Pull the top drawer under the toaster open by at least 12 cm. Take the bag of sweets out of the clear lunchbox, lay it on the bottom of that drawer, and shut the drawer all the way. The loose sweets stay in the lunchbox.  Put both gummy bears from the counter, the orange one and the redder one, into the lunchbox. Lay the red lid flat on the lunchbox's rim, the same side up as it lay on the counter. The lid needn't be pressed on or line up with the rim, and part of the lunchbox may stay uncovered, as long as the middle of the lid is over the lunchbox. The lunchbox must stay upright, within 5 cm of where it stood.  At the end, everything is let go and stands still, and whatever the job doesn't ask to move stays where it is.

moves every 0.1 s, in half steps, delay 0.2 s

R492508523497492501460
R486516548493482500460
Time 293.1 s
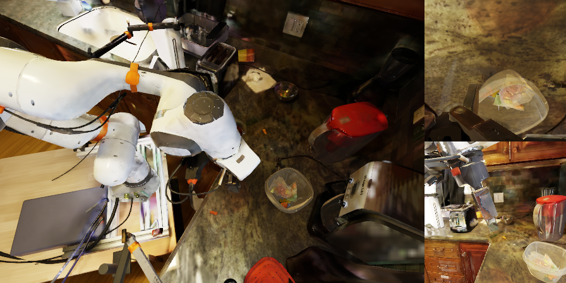C558 R522652316526596506506492600089e386577331

R472532591484466502460
R459542626478452500460
R448550647474444500465
R443552654472440499474
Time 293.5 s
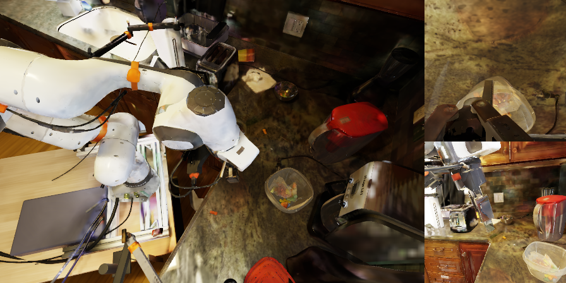C558 R520656324524597505497495600061e385578331

R443554654472438496484
R446554651472436496494
R448554650472434496500
R451556649471434498500
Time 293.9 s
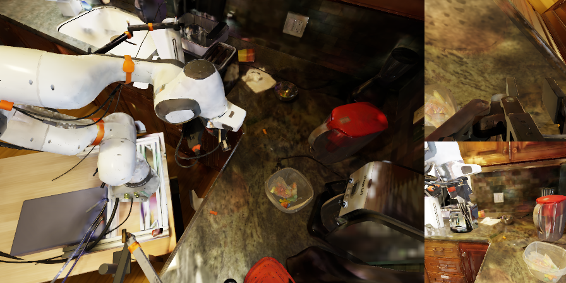C558 R512664350521598499467507594029e382580328

R449556648471434498500
R450560651471434500500
R446566651470436502500
R441570650470436502500
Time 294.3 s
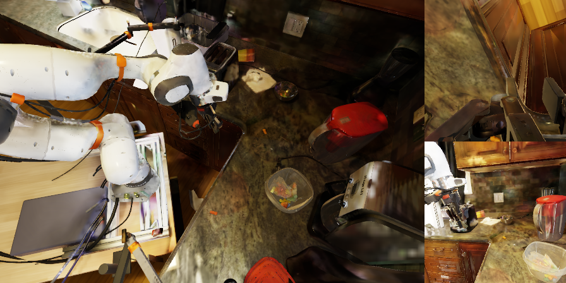C558 R502672373523597493439520577029e384579324

R434572650469436504500
R428570651471436505500
R419572648471436505500
R411576645472438506500
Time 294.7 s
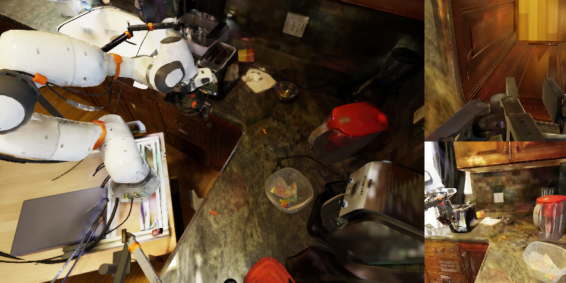C558 R491682394526595486417530548029e394574327

R402580641472440506500
R394582639474440507500
R387584634474440507500
R381584633473442509500
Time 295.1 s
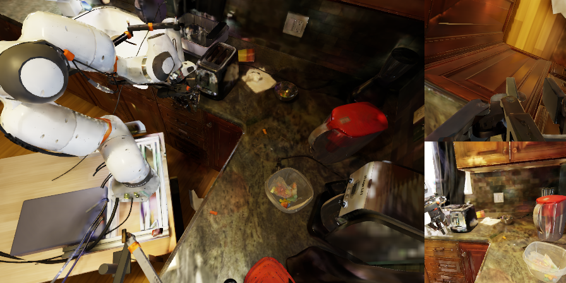C558 R476693413531593481407534512029e406570337

R378590626473442509500
R375594619472444510500
R385594604484446499500
R397594593497446491500
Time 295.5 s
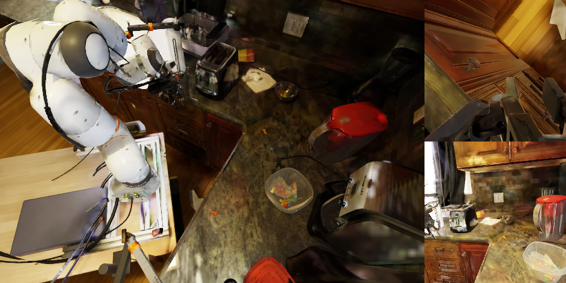C558 R458704430538590480409533476029e421569352

R412588574514446475500
R422578559527446465500
R429570552538446460500
R434566543542444458500
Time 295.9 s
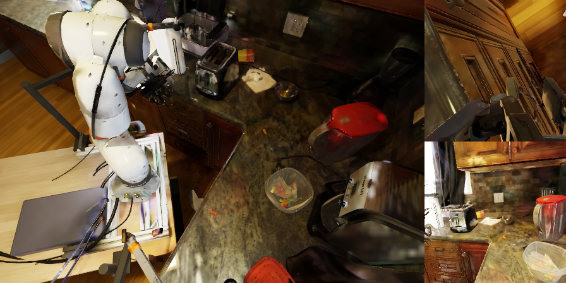C558 R443717443549587494424539449029e436574368

R441560536539450461500
R447556530536456466500
R466538523526472479500
R485524516515486488500
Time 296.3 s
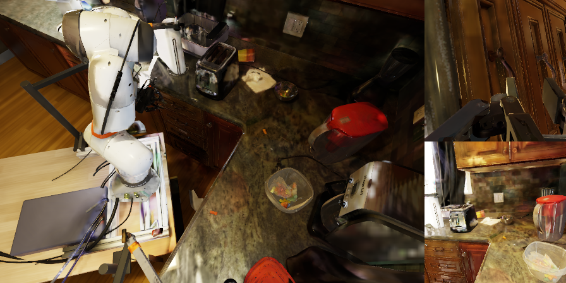C558 R433727449563573527452564440029e437581380

R500508514508496495500
R507498514507500497500
R506494516507500497500
R506496513507500497500
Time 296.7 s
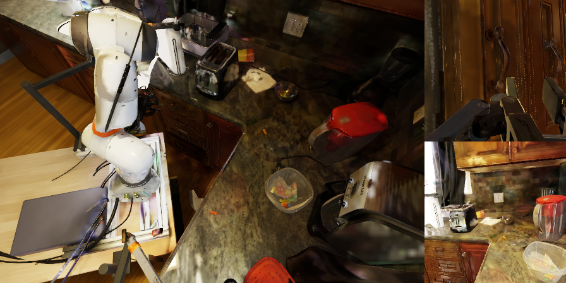C558 R429731449564567537461570440029e436585386

R503498509
R501500506
hold
hold
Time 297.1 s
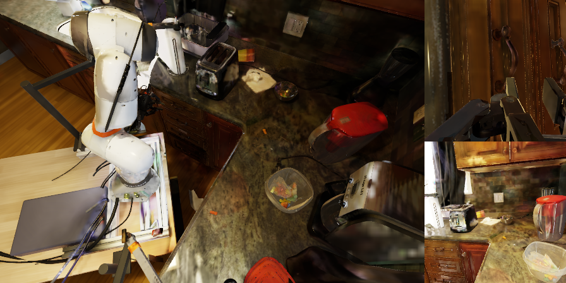C558 R430730451565566538461572442029e436585386

hold
hold
hold
hold
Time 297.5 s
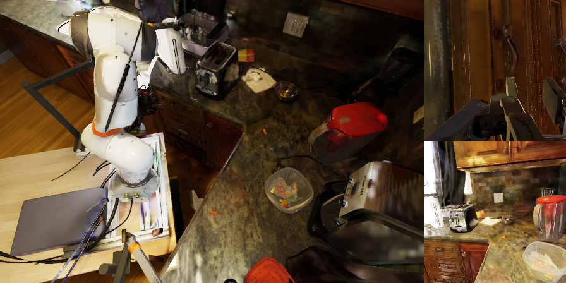C558 R430730451565565539462572443029e436585387

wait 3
R515518510503502499500
R527536520506506499500
R544560531508510498500
R552580538510512499500
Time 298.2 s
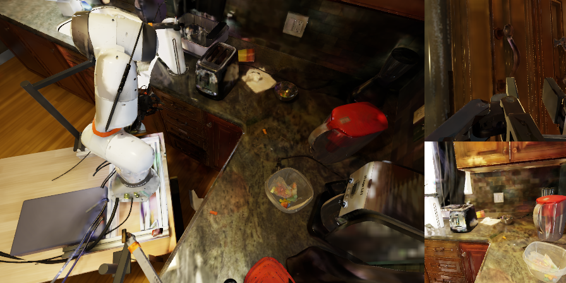C558 R431731452565565539462573443029e437586388

R547576535507510500500
R535566530506508502500
R525548523503506502500
R518532521
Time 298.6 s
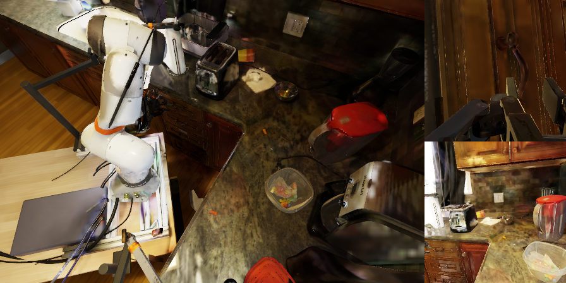C558 R439740457568562540460576449029e440594395

R516522520
R517518518
R518516516
R519518515
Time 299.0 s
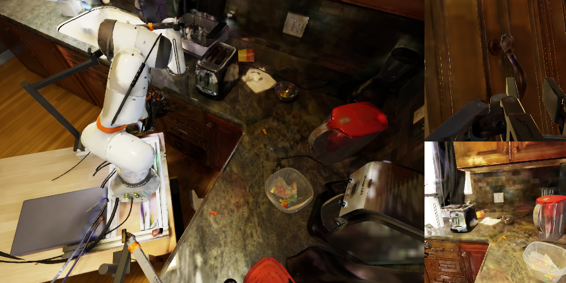C558 R443745460569562539459577451029e443599399

R512514510
R506510506
R499506502
hold
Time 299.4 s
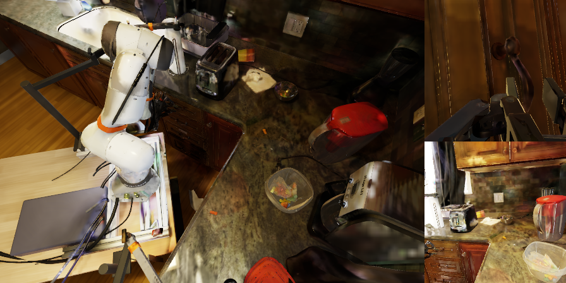C558 R446747462569561539460577451029e444601401

hold
hold
R497500501499500502485
R497500501499500502485
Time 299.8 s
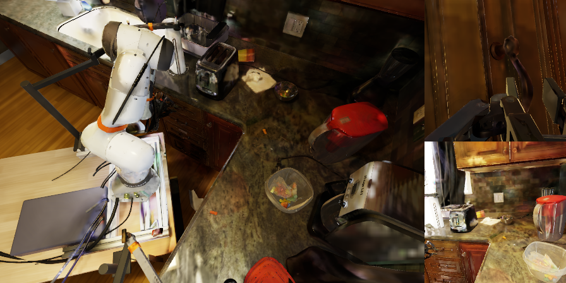C558 R446748462569561539460577451029e444602401

R497500501499500502488
hold
R499500497
R499500497
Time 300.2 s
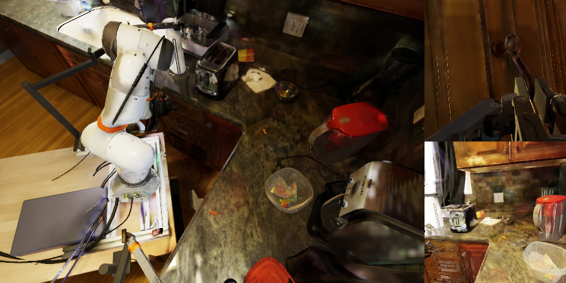C558 R446748462569561539459577451014e444602401

R499500497
R499500497
R499500497
R499500497
R499500497
R492500483497502501500
R485500469494504501500
R469500442490510501500
R454500416486514500500
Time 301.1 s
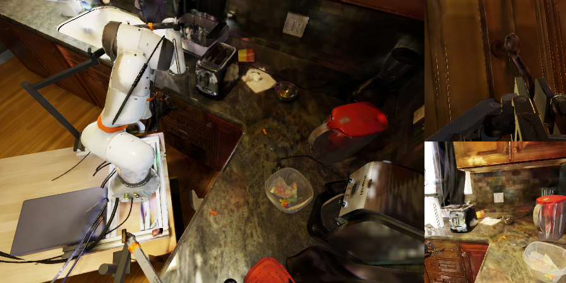C558 R446748462569561539459577451014e444602401

R442500394482518498500
R436502382482518495500
R435502379482518495500
R435500379483516494500
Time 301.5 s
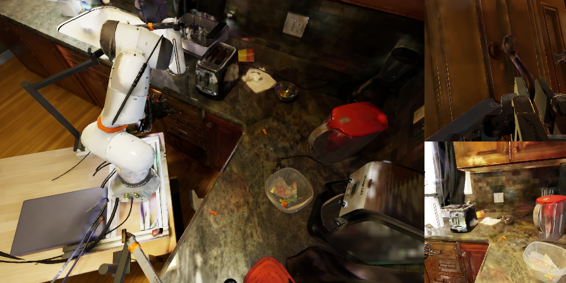C558 R441748454570565530453573451015e443601400

R436500382483518494500
R437500383484518495500
R443500397487518494500
R450500408490516493500
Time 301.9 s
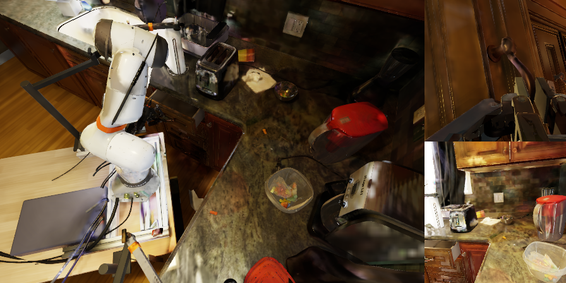C558 R432748439572567517449568448015e439600401

R467500436494510494500
R481500459497506493500
R494500477500504493500
R499500483501504491500
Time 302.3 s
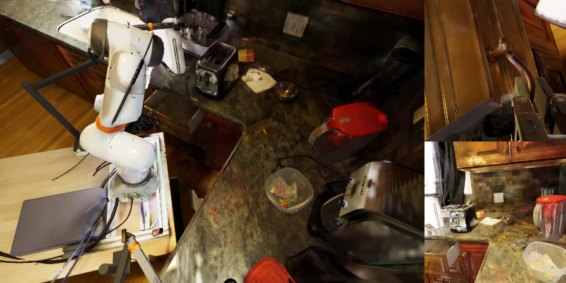C558 R425748428573568509446565447015e436600401

R499500483501504491500
R499500483501504491500
R498500484500504493500
R501500487500504496500
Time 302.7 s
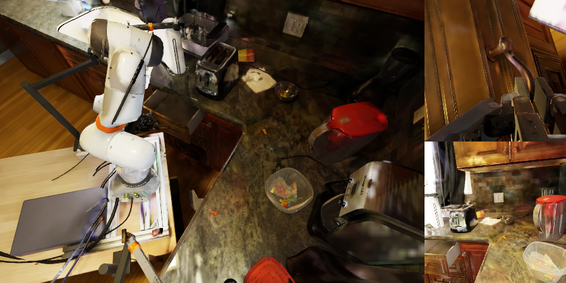C558 R425748427573568509446565447015e435600402

R503500492
R505500496
R506500499
R506500499
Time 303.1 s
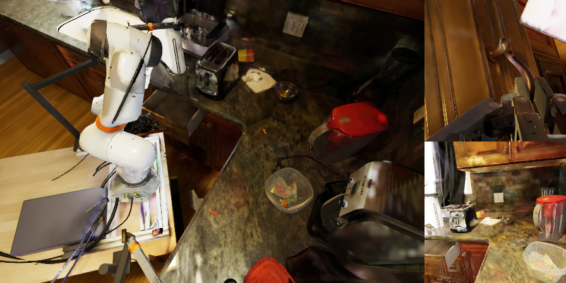C558 R424748426575566508447567448015e434601403

R506500499
R506500499
R506500499
R506500499
R506500499
R506500499
R504500500
R504500500
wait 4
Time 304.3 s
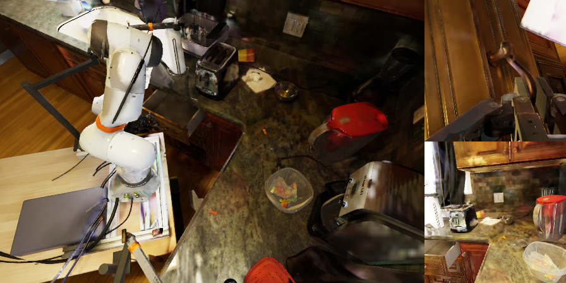C558 R425748425575566507446567449015e434601403

R498500503
R498500503500498500507
R498500503500498500507
R482486502500498500505
R465472506
R456450505496500502500
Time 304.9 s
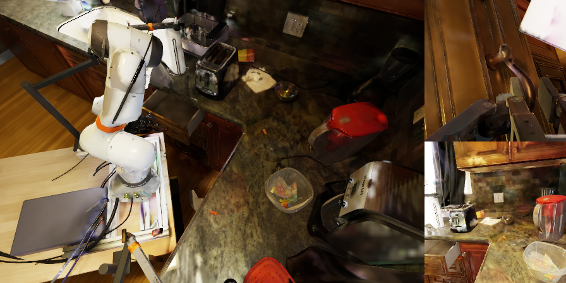C558 R425748424575566507446567448022e435601402

R453430506492500505500
R463400505480502513500
R480374509469504518500
R498348503457508527500
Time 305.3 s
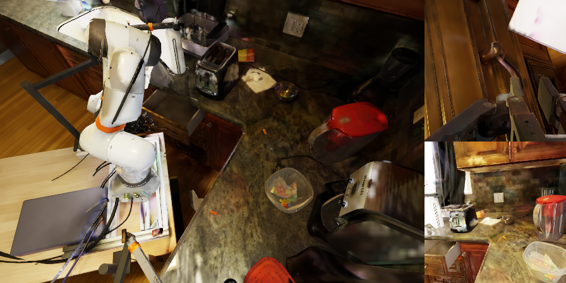C558 R419744423574568503444564447022e434598400

R511330498449510534500
R540340490464516529500
R564358486480522523500
R606386476502534511500
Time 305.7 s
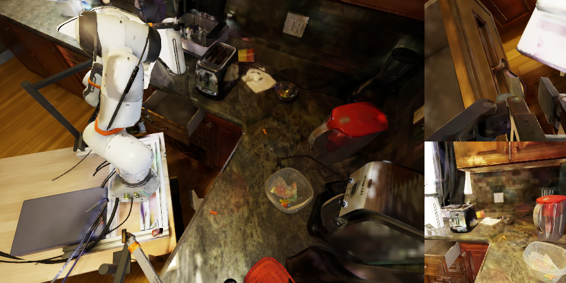C558 R417725421562576480431541440022e437585385

R639406466518542502500
R667414463529550492500
R688412464534552484500
R695406467538554482500
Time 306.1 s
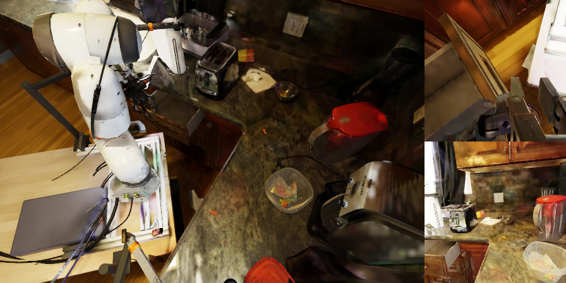C558 R429711417544582463414527457022e429572362

R688406467539554484500
R679416459536558488500
R669424452536558492500
R661434442535560494500
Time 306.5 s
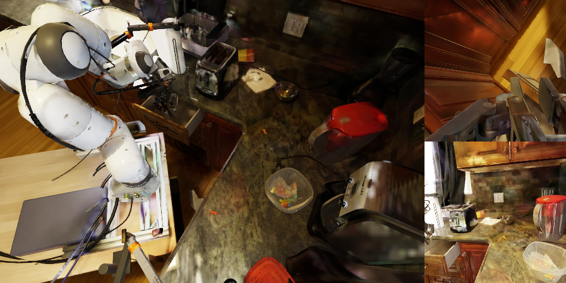C558 R457700411537585462407537492022e409569345

R657442437534560496500
R652448427533562497500
R648452422534562498500
R644456414534562498500
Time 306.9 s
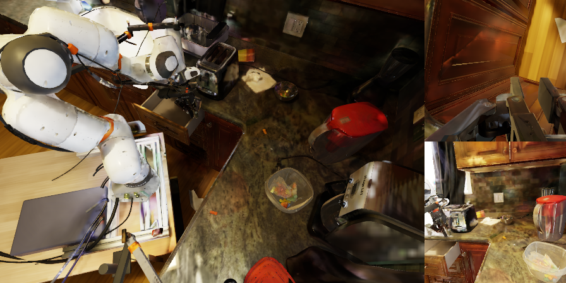C558 R484692400527590465413538531022e404570341

R641458410533560497500
R639462406533560497500
R636466404533560497500
R637472403532560499500
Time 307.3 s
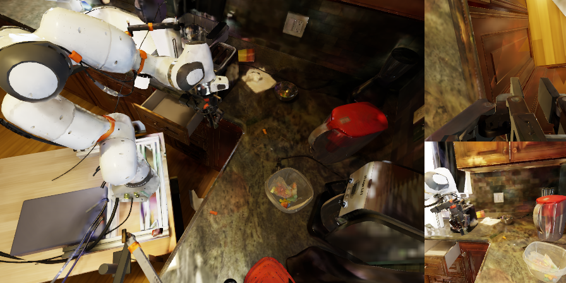C558 R506687384517595472431531565022e407569341

R639478402533560500500
R642480401533560500500
R647482402533560500500
R651484400533560500500
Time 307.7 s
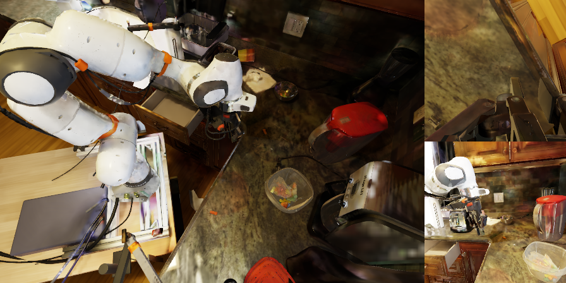C558 R525683364511598483458520589022e414568341

R655484400532562499500
R658484400531562501500
R661484399531564501500
R654484405531560501500
